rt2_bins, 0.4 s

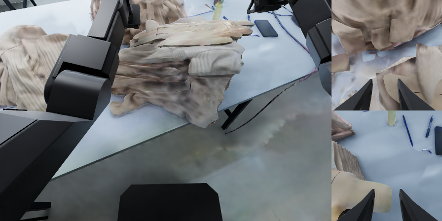R 822 -320 229, 60 7 -80, 12 -99 0, 38. L 831 156 167, 61 -1 -79, -2 -100 0, 39. Base. Camera 220 27 507, 51 -1 -86, -2 -100 0

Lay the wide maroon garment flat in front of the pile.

0 127 131 137 127 128 131 133 125 129 137 128 128 127 133 128 128 128
